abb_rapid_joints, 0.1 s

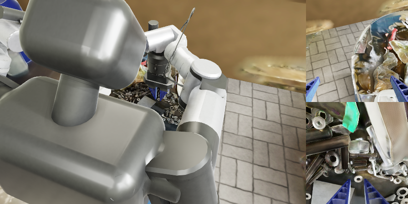R joints -89 -18 62 -49 -78 90 -41, 437 -18 13, -1 -1 -100, 0 -100 1, 21. L joints -13 46 29 -131 59 87 82, 438 317 201, 78 -22 -58, -25 -97 3, 103. Camera -172 -220 773, 59 22 -78, 35 -94 0
T_ROB_R: MoveAbsJ [-88.5,-17.7,62.2,-48.7,-77.7,90.1,-40.9], vmax, fine, tool0;
T_ROB_R: g_MoveTo 20.8;
T_ROB_L: MoveAbsJ [-13.4,46.4,29.1,-131.5,59.1,87.0,82.2], vmax, fine, tool0;
T_ROB_L: g_MoveTo 103.4;

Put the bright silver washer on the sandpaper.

T_ROB_R: MoveAbsJ [-88.4,-17.9,62.3,-48.7,-77.7,89.8,-40.7], vmax, fine, tool0;
T_ROB_R: g_MoveTo 20.3;
